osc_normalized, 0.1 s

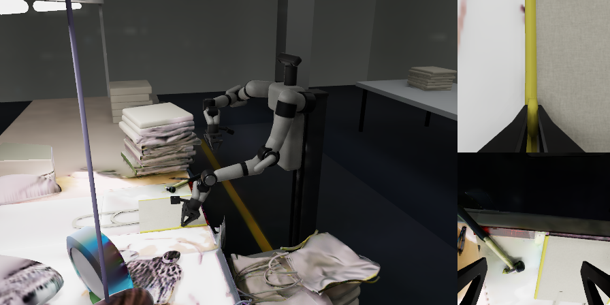R 314 -189 243, 3 0 -100, 6 100 1, 89. L 566 128 21, 50 -6 -86, -14 -99 -1, 9. Camera 938 1686 942, -33 -88 -34, -93 35 0

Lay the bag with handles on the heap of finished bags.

[0.000, 0.000, 0.000, 0.000, 0.000, 0.000, -0.98, -0.003, 0.004, 0.011, 0.000, 0.000, 0.000, 1.00]
